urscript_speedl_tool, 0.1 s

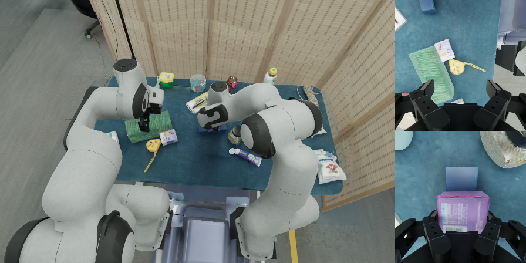R 102 1046 601, 0 100 0, 12 0 -99, 64. L -197 788 467, 3 100 1, -6 1 -100, 85. Camera 1106, 1 88 47, 100 -1 0

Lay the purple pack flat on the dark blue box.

speedl(in_tool([0.000, 0.000, 0.000, 0.00, 0.00, 0.00]), a=5) # right
rq_move(1) # right
speedl(in_tool([0.000, 0.000, 0.000, 0.00, 0.00, 0.00]), a=5) # left
rq_move(0) # left
